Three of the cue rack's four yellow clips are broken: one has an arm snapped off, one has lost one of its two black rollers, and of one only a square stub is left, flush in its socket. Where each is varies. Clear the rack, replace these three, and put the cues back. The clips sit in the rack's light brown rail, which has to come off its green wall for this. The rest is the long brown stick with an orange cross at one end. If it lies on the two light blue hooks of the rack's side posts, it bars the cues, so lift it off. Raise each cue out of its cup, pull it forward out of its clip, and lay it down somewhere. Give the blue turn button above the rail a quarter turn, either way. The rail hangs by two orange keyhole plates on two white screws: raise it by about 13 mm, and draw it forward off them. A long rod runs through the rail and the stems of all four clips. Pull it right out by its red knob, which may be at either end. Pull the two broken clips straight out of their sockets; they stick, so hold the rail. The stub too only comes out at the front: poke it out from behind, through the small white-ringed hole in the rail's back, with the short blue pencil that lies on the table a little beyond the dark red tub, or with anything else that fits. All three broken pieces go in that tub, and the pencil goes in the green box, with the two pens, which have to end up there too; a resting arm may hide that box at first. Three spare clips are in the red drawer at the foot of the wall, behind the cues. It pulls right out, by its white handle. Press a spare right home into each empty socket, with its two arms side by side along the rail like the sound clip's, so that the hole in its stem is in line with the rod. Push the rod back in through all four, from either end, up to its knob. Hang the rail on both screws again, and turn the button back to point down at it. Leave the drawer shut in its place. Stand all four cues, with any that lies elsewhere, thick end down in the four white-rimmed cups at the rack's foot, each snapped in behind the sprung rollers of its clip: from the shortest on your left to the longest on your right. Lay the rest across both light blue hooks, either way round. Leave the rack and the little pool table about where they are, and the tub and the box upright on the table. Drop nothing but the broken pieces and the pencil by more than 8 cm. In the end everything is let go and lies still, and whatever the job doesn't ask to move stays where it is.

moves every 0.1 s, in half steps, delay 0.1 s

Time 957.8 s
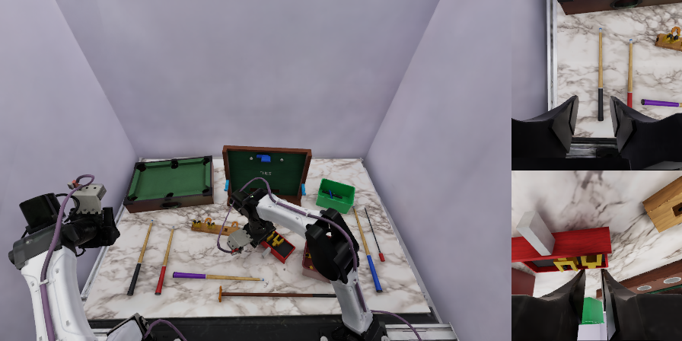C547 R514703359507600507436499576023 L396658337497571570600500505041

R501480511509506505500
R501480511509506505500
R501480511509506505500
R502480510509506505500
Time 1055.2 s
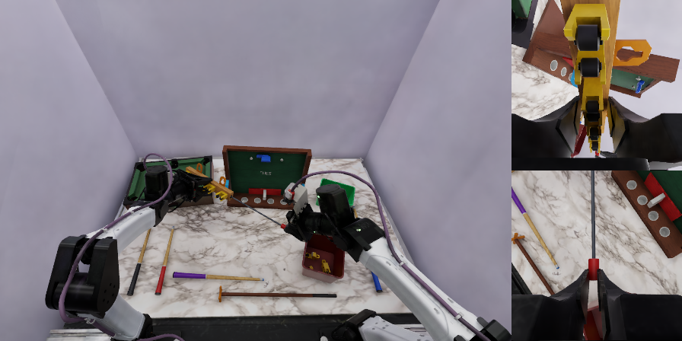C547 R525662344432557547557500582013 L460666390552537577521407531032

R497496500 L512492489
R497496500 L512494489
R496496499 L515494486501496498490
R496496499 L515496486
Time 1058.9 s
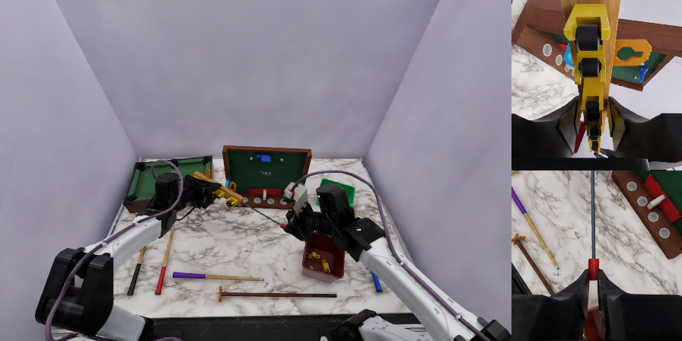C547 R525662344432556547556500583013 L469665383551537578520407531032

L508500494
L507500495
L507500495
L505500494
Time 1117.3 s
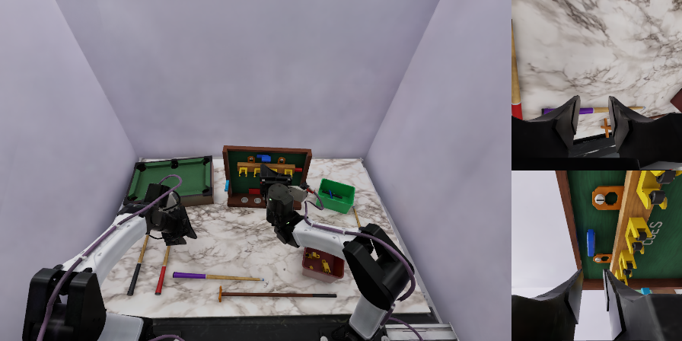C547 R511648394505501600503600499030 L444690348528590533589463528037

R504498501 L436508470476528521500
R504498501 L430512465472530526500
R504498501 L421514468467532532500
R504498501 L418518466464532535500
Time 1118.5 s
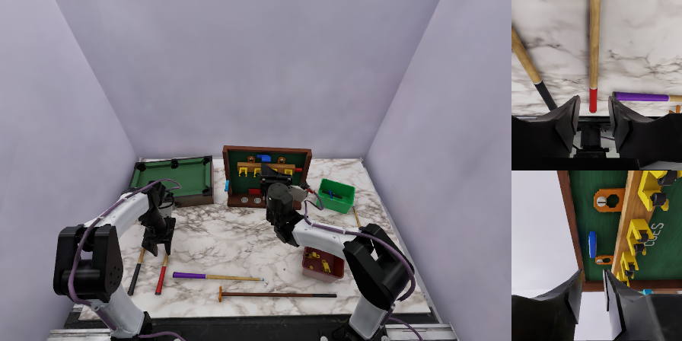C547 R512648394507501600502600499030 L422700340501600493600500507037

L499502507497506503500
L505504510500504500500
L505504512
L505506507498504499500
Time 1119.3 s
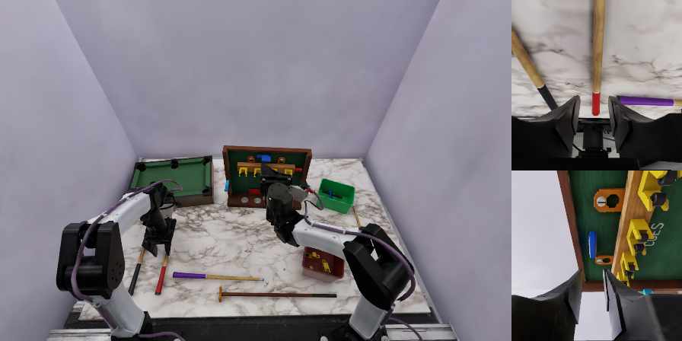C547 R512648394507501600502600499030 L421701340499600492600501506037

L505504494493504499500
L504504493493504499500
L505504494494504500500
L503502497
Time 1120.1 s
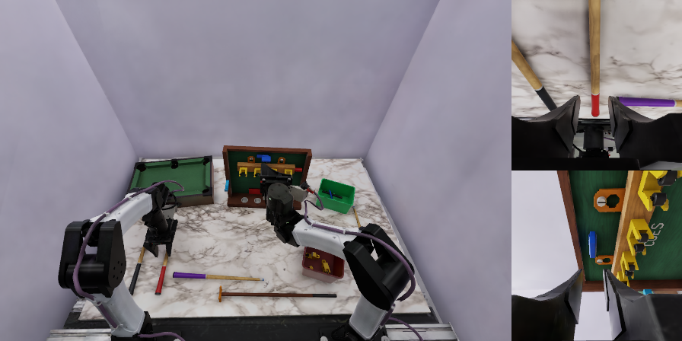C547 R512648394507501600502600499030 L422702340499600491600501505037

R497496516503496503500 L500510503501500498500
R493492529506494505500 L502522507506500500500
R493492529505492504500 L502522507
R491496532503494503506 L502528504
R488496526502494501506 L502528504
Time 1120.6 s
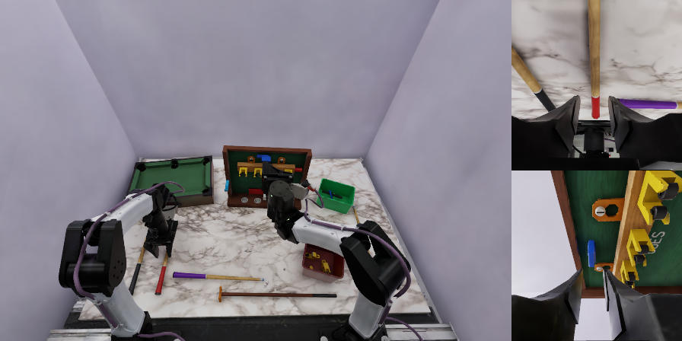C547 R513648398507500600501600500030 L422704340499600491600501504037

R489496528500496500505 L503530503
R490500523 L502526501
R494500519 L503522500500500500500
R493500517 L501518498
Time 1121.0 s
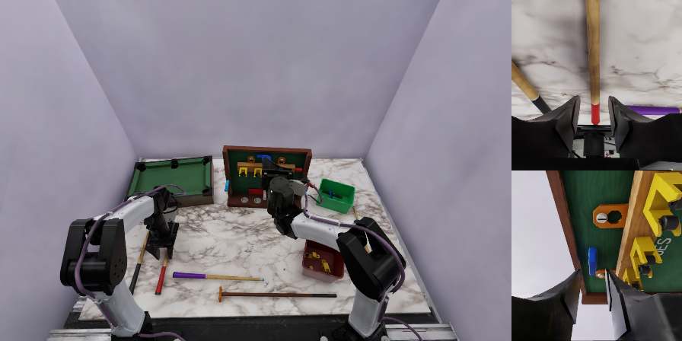C547 R514648401508499600500600501035 L422707340499600491600501504037

R494500519498498499500 L501520496
R494502522 L501520493498500499500
R494504522 L502520491
R494506516 L501516496
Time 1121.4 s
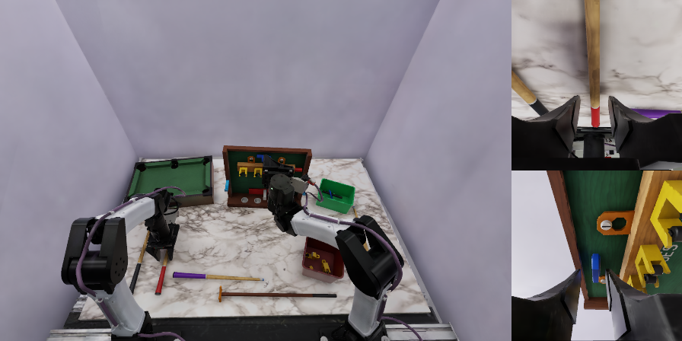C547 R514647404508498600500600502035 L422709339499599490600501504037

R491506511 L503512497
R488506505 L503508500
R486506504 L501506498
R487506502 L501506498
R487506502 L501506498
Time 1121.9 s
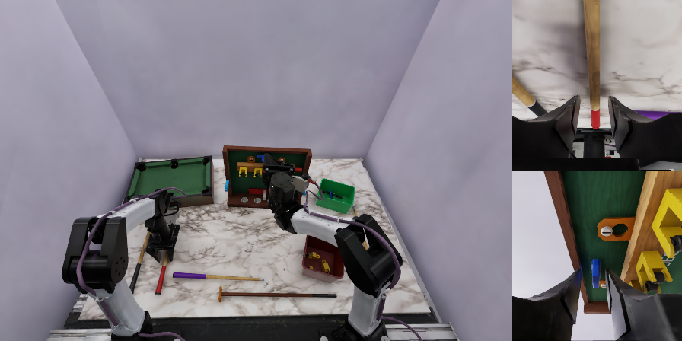C547 R515647405509498600500600502035 L422710339499599490600501504037

R489506504 L501506498
R490506502 L503504500
R494504500
hold
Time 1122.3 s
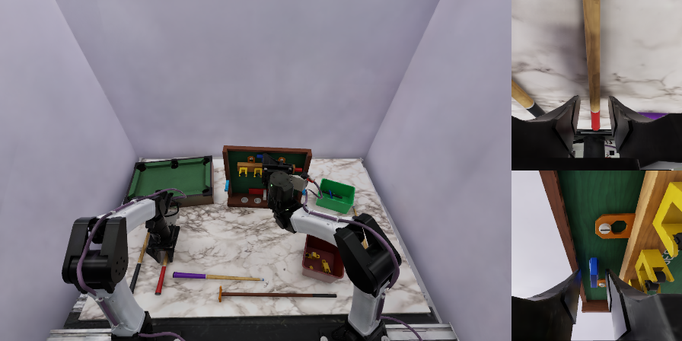C547 R514648405507500600501600500035 L422711339499599490600501504037

hold
hold
hold
R501498498502502501473 L501498498499498502463
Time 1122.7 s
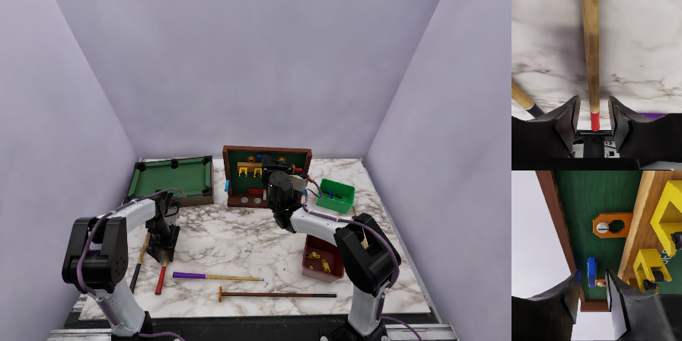C547 R513648405507500600501600500035 L422711339500600490600501504037

R501496498502502501473 L501498498497498500463
R501496498502502501480 L500498500499498502475
L499500502499498502488
L500500503499498502488
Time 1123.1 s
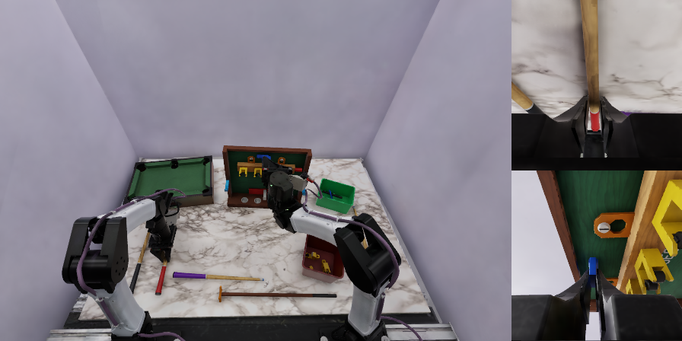C547 R513648405507500600500600500008 L422711339500600490600500504013

L499500502499500502488
R503504500499502483500
R503508500496502468500
R504512501495502451500
R506514500493504441500
R506514500493504435500
R506516500491504431500
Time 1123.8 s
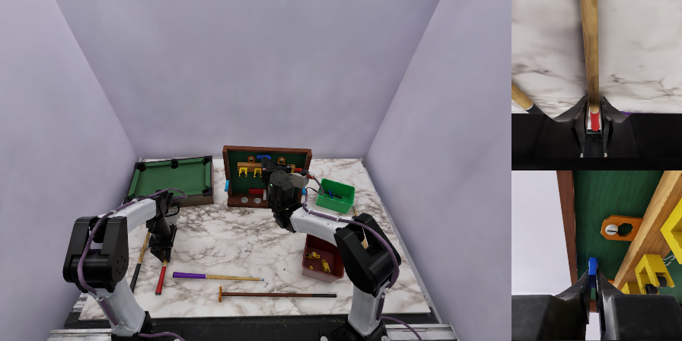C547 R513648406507498600516599501008 L422711339500599489600501504013

R508516499490504430500
R510516498488504428500
R510516498488504428500
R511514496488504428500
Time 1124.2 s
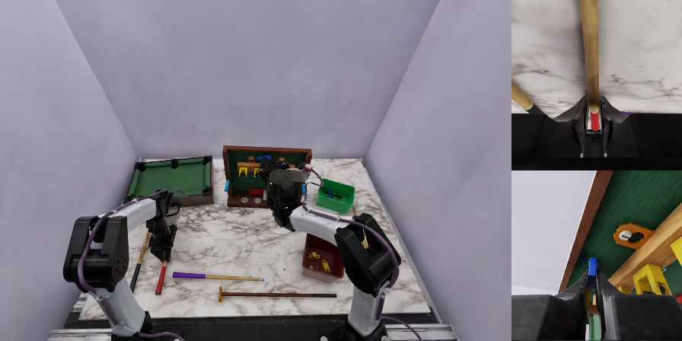C547 R513648406507497600541591500008 L422711339500599489600501504013

R511514496488504428500
R511514496487504430500
R511512496488504431500
R513512498488504431500
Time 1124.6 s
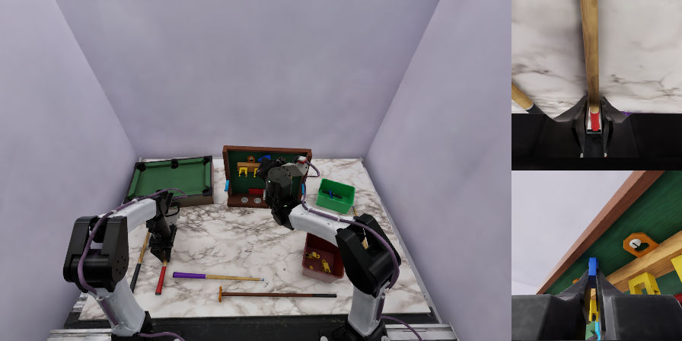C547 R513648406506497600565576498008 L422711339500599489600501504013

R514510496488504431500
R514510496490506433500
R514508496490506433500
R514508496490506433500
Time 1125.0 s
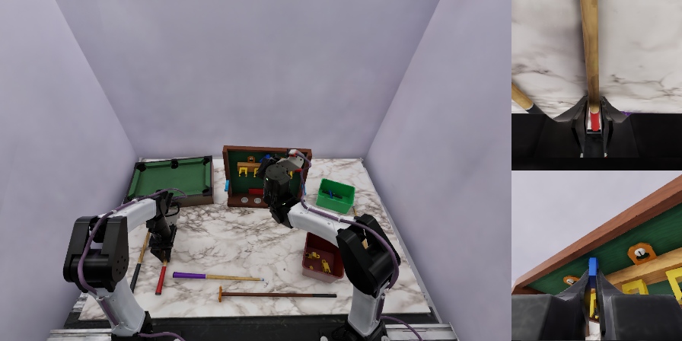C547 R513648406505498600583556497008 L422711339500599489600501504013

R517506499493508432500
R517506499493508432500
R517504499494508437500
R517502499495510439500
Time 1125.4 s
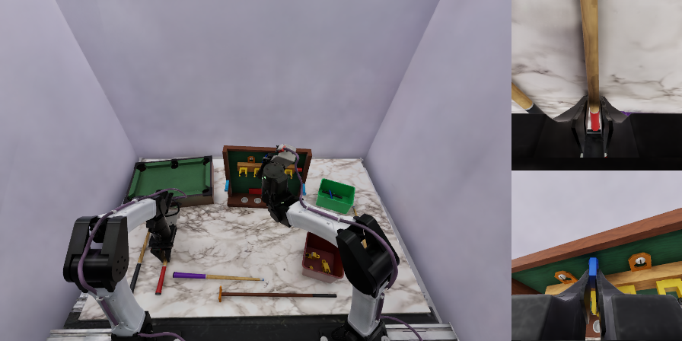C547 R513648406504498600595532497008 L422711339500599489600501504013

R517502499495510439500
R517502499495510439500
R510500501496508454500
R504498501498508469500
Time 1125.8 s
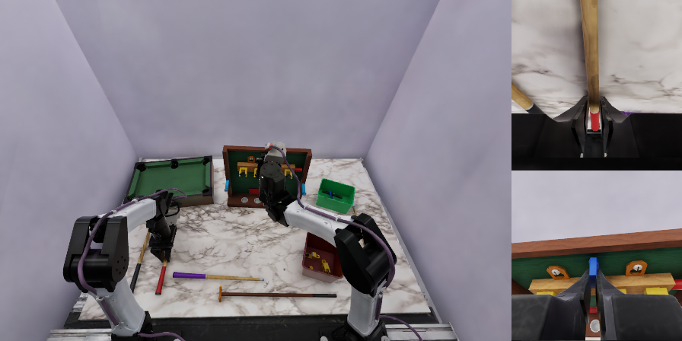C547 R513648406503498600600508497008 L422711339500599489600501504013

R504498501497508482500
R504498501499506489500
R504498501498504493500
R504498501500504494500
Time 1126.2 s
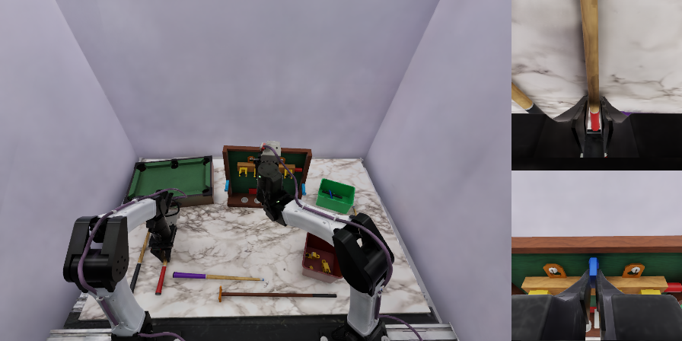C547 R513648406505499600600499495008 L422711339500599489600501504013

R504498501
R504498501
R504498501
R503498500
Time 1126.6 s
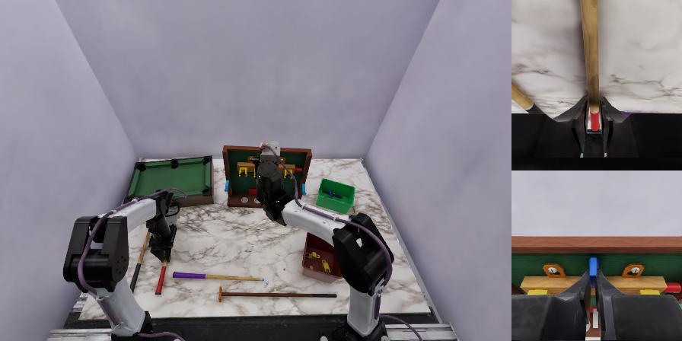C547 R513648406505499600600498495008 L422711339500599489600501504013

R504498501
R503498500
hold
hold
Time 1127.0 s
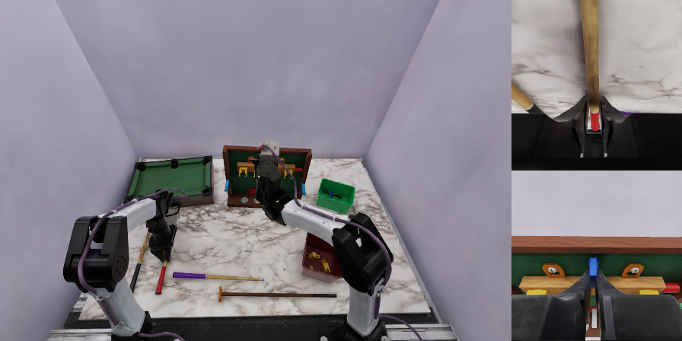C547 R513648406506499600600496494008 L422711339500599489600501504013

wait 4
R503498500502500501520 L500474482493498499490
R503498500502500501520 L500450463484498500490
R500498500502500501515 L501432448477500499490
R493498499 L506414466494496498490
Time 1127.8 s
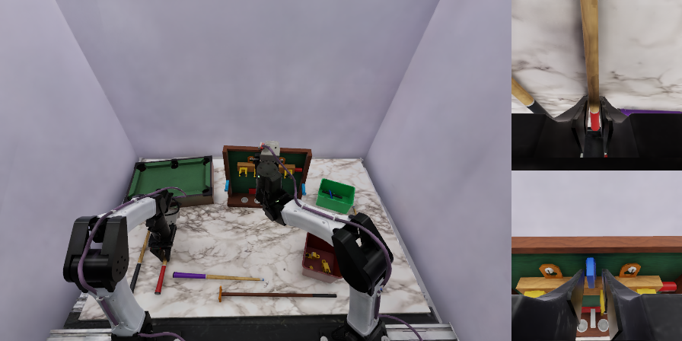C547 R514648406508499600600496492027 L422709338500599487600501504013

R493498499 L512404486515494498490
R494498500 L511420496520494499490
R494500500 L522432517530494497490
R494502500 L530448529532492496490
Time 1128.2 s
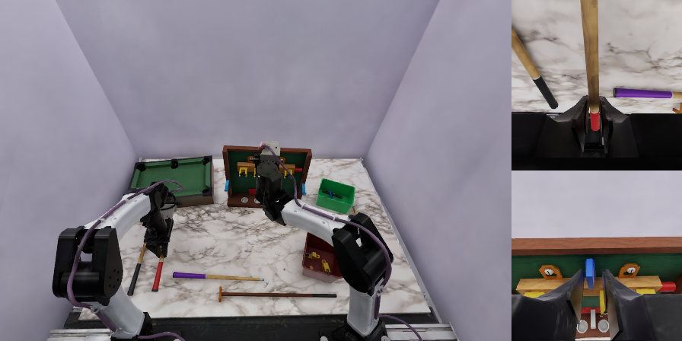C547 R514648406508498600600497492027 L423697339500600494600501505013

R500498476500500503500 L543448535538488496490
R507496453502506504500 L554434545545486497490
R508496448502508504500 L547440541542486497490
R509498436500506503500 L547440547542486497490
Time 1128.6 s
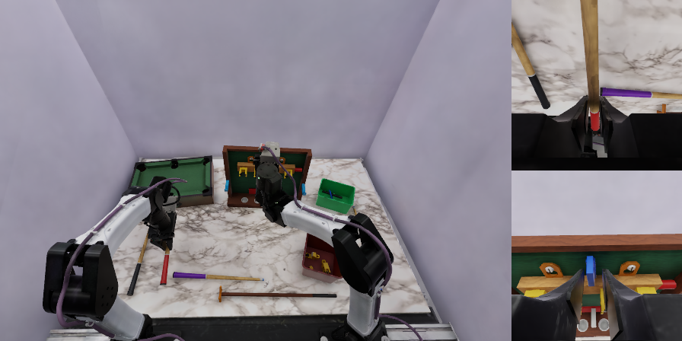C547 R513649404508499600600497492027 L430691342500600509600499508013

R511490433500504503500 L547444552544486499490
R517494438497504503500 L543448551543486500490
R519514439486502498500 L549442559545488500490
R519532442474500496500 L551436566550488501490
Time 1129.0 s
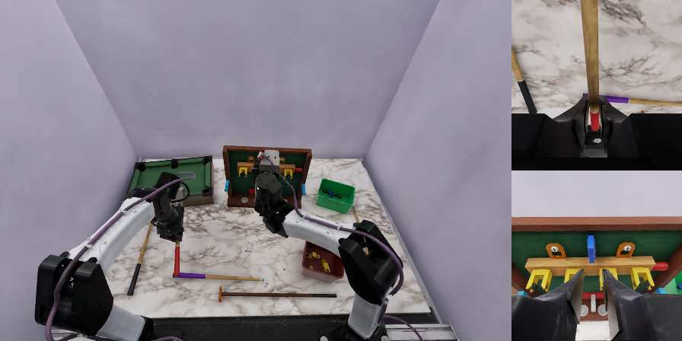C547 R513649396508499600600497492027 L438685347500597525599497511013

R519554445466500494500 L548438566548490500490
R526564440458500493500 L554438569551492500490
R531568437456500493500 L554434572551492500490
R535566435456500493500 L550434570551492500490
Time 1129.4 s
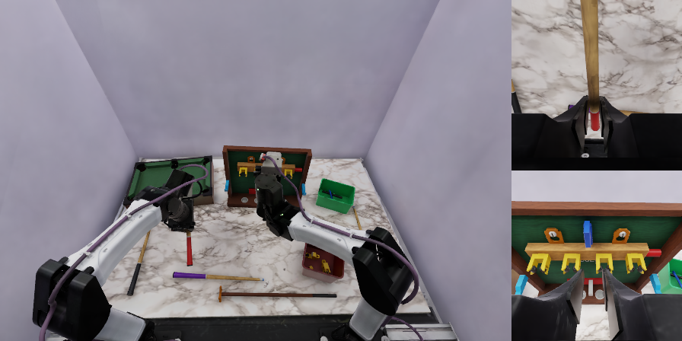C547 R515651390507510599600495493027 L447680353499591541599496511013

R541558432456498496500 L554430574554492499490
R544556429454496497500 L555432577555492498490
R542550433457496497500 L550436573552492498490
R552548429453496499500 L555434577554494497490
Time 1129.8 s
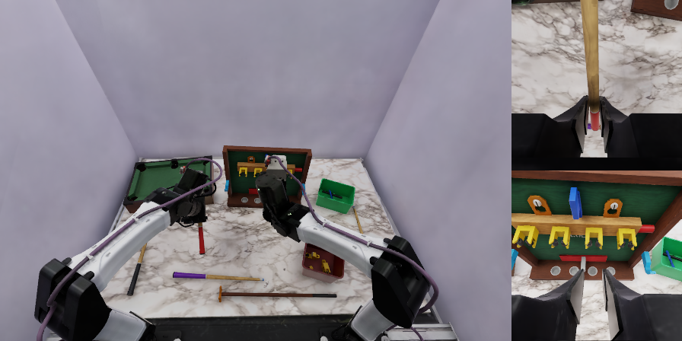C547 R518656382506526596600493496027 L456674360499582557599495509013

R562546424449496500500 L559434581555494498490
R559538432455498500500 L552442575549494498490
R566528428452496503500 L556444576551496497490
R567520423452494506500 L556442576552494495490
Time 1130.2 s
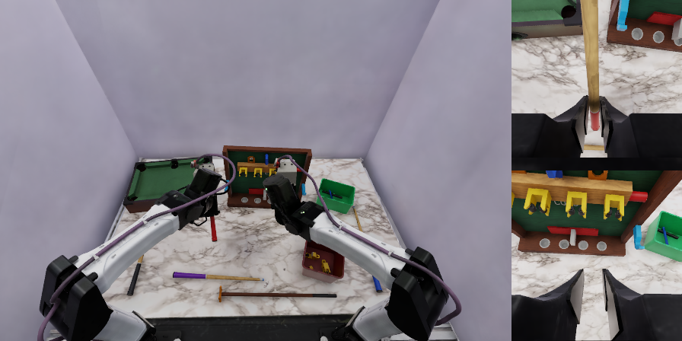C547 R526661374504545589600492499027 L465669367500570571600493506013

R559516432458494506500 L544444568548494497490
R566512431457494507500 L547446565548496497490
R568514429455490509500 L542448564549496498490
R564516434458490508500 L538452560547496498490
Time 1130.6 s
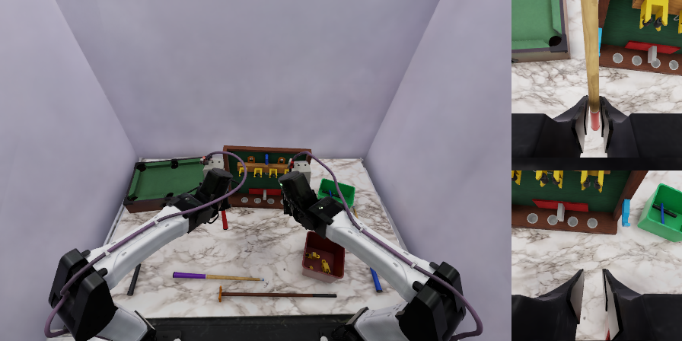C547 R535662367501560580600495503027 L473664374502556583599491504013

R574514434459488507500 L539456556548496500490
R572510436461484505500 L535462552547496501490
R563508443466484505500 L527470545541496502490
R570510447468484504500 L525468541543496500490
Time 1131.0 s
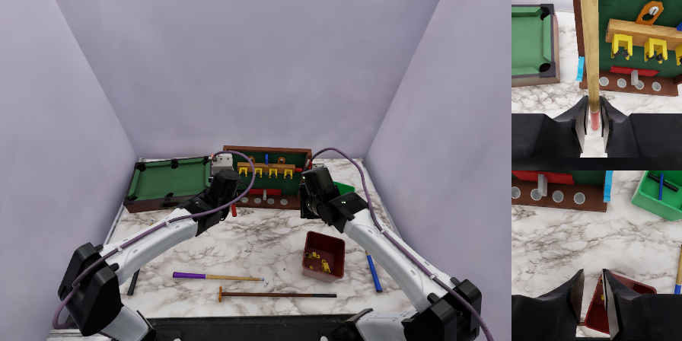C547 R547664361497573568600500505027 L481659381503540592599489501013

R570514444469482502500 L524464540545496500490
R567512447470484501500 L521466534544496499490
R575514448470486501505 L518466531544496499490
R572516449470486501505 L513468527544496499490
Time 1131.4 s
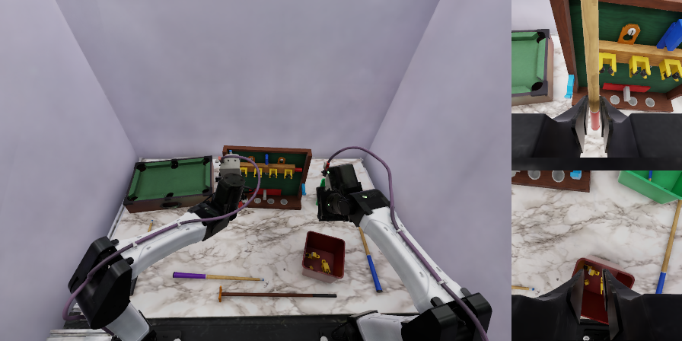C547 R559666357494581558600502507028 L486657385504525597599490499013

R573518450470486501500 L510466525544496499490
R578526451469488499500 L508464521545496497490
R573530453467488498500 L505462515548496497490
R573538453464490498500 L501458511549496495490
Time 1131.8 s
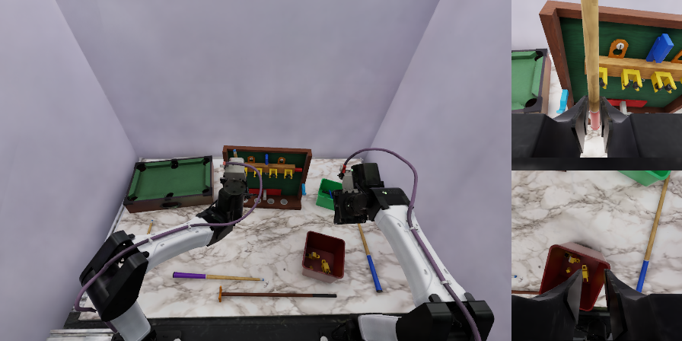C547 R573668353494587549600502508031 L489656389504509600600491497013

R548532460470490498500 L498462506539496495490
R548532460470494498500 L496470502534498498490
R553532464470496498500 L496478499531498498490
R570536463467502498500 L496494499528500501490
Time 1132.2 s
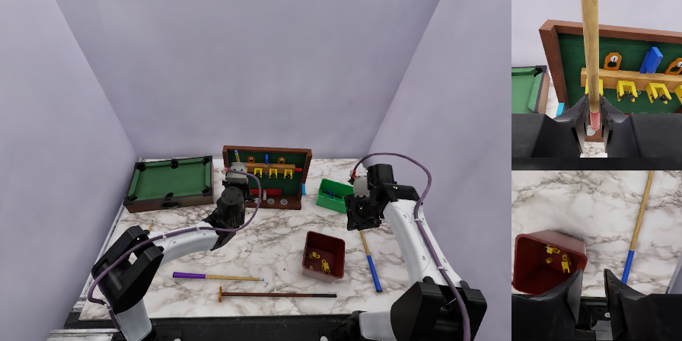C547 R583672350496592539600501509031 L490653391504494600599491496013

R557532465472504499500 L497502497521500503490
R553538461470502498500 L498520499514500505490
R551540460466502497500 L499530502509502505490
R558546458463504497500 L500540503505504507490
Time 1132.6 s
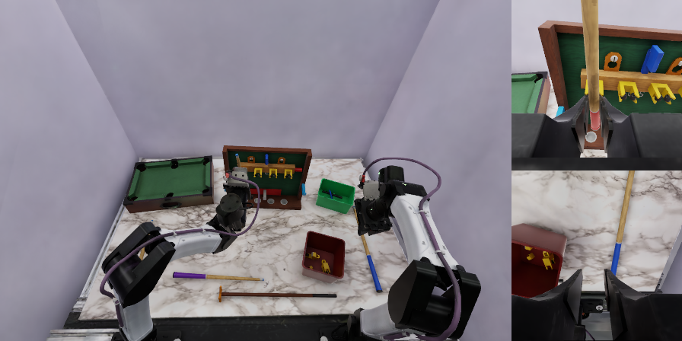C547 R593678348498596529600501505031 L490656392503487599600492496013

R565560456456508496500 L500562506495504509490
R561566455453510496500 L499568510489504509490
R544554459459506496500 L498556509491504508490
R533552462460506497500 L498546509492504506490
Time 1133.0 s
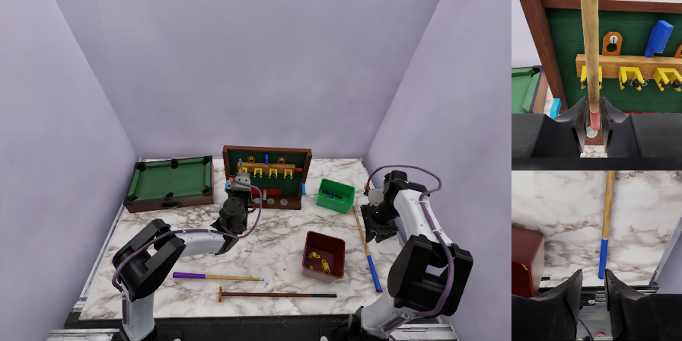C547 R602687345500599513600500501031 L491664392505490599600496495013

R522546466464506498500 L495534509495502503490
R516542469467506498500 L491526511
R512532471472506499500 L491520511
R507524477479506500500 L492514512
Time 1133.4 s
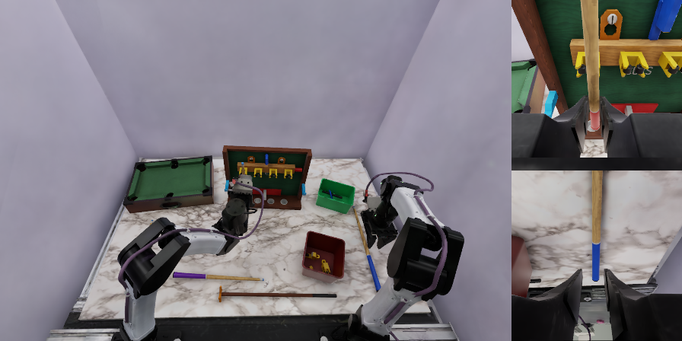C547 R605696344501600499600499499031 L492669393506494600600499494013

R505518483487506499500 L492508512
R503516487490506499500 L495502512
R501516487492506501500 L494498513
R499516483489506501500 L495494512
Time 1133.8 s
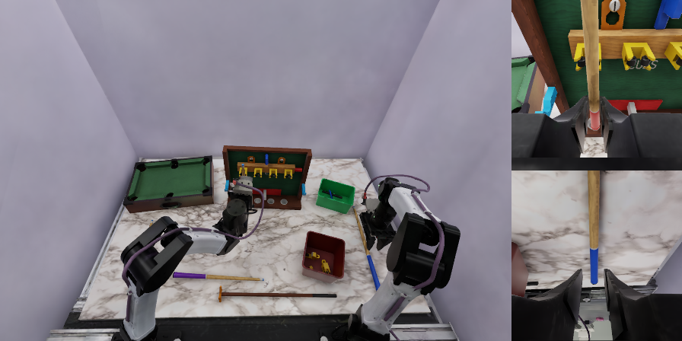C547 R606698344501600497600499499031 L492672394506496600600500494013

R496518475487506502500 L495496514
R492518469485506505500 L494496516504500495490
R491518465483506504500 L494498519
R489518464482506505500 L494494516504500495490
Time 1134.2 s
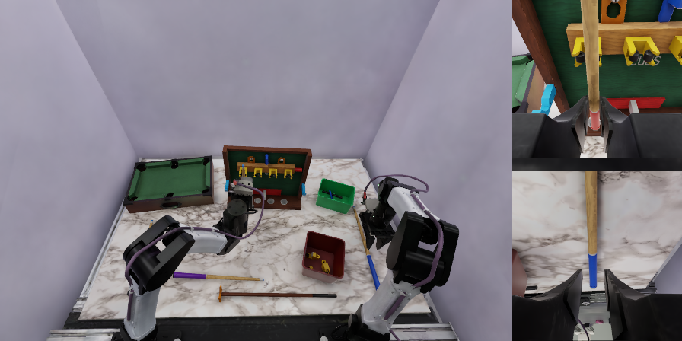C547 R607700346502600498600498499031 L492674394506497600600501494013

R489516461482506505500 L494490513505500497490
R489512461483506504500 L495486509507500495490
R489510461483506504500 L495486509507500495490
R489510461483506504500 L495486509507500495490
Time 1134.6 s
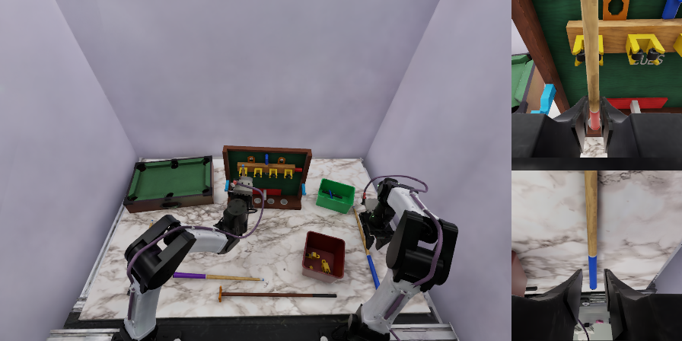C547 R607701346501600497600499499031 L491675395505497600600501495013

R489510461483506504500 L495484509507500495490
R491510465486506504500 L496482507507500495490
R494506471487504502500 L498482506507500495490
R496502480490502502500 L500486503
